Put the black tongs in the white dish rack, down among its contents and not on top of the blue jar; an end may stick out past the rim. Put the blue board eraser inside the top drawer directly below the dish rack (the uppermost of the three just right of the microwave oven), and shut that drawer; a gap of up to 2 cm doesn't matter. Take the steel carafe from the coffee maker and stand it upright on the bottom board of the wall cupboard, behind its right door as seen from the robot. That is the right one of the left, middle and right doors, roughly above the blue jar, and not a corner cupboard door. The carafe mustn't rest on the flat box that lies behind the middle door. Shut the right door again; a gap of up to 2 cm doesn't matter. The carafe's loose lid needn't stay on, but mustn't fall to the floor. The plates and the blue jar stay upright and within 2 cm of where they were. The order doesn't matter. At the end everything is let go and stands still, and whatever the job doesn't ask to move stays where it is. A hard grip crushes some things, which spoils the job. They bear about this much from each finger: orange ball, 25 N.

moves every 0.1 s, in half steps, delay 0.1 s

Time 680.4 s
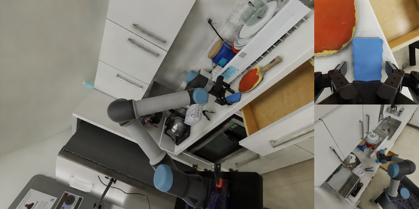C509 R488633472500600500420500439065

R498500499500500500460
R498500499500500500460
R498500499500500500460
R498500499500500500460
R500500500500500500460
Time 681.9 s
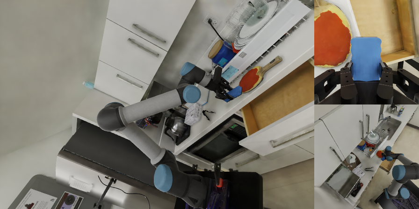C509 R495617450499600500436499423044

R544512379501466498490
R540528387500468500490
R528560423500478500490
R517580453500486500490
R507580483
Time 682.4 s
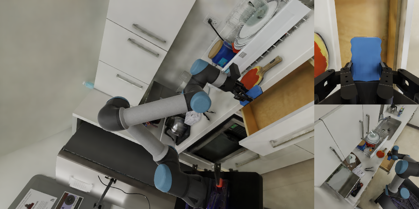C509 R503626426500600500456500410044

R504566491
R502536496
R501518498
hold
hold
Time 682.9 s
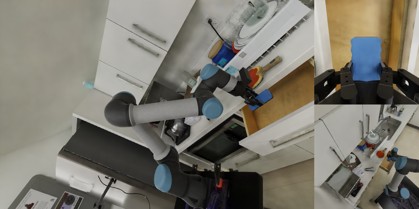C509 R504634425500600500457500410044

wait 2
R501524498
R501546498
R499578497
R498592499
R498604499
R500604500
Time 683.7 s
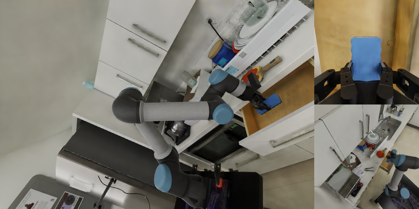C509 R504648425500600500457500410044

R500598500
R501590498
R501566498
R503548499
R504534502
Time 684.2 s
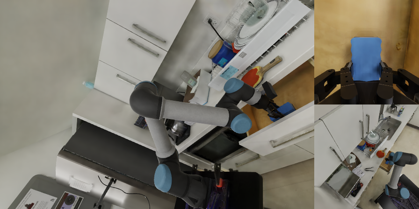C509 R503668425499600500457500410044

R504532500
R503520499501500498527
R503508499501500498527
R502500501500500500527
R502500501500500500519
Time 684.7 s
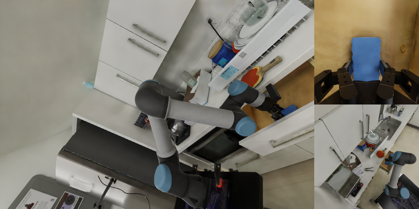C509 R504673425500600500457500410058

R502500501500500500506
hold
hold
hold
R500476500
R502450501
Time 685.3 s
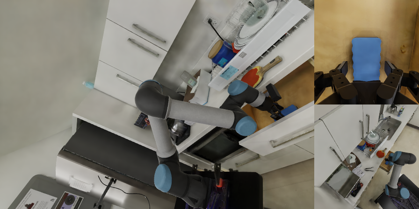C509 R504672425500600500457500410070

R502414501
R502396501
R500382500
R502378501
R500374494
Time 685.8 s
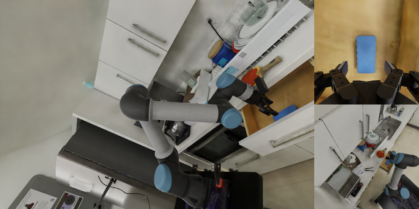C509 R504653425499600500457500410070

R498372488503500497500
R493404449511500494460
R485438416520500489460
R477478382525500487460
R477492378528500486460
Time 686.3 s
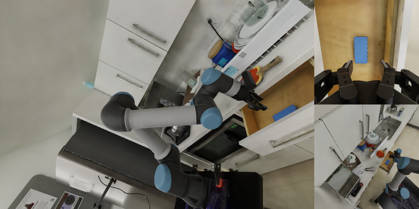C509 R502633415503600508457509410044

R477504373528500486464
R477504373528500486475
R479516379528500484490
R483528385530500484500
R493556417530500484500
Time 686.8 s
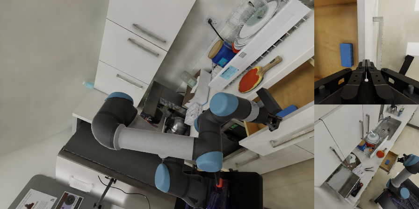C509 R497635386514594530460534415001

R500574442530500484500
R511590474528500486499
R514594486527500487499
R517598501524500488499
R517596501524500488499
